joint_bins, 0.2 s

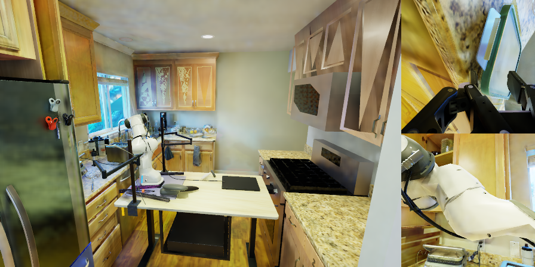R joints -45 40 -26 -109 110 134 -41, 333 -629 35, 71 -32 -63, 57 -26 78, 37. Camera -694 1546 772, 12 -97 -20, -99 -12 0

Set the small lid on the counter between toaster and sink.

127 125 127 123 128 126 125 113
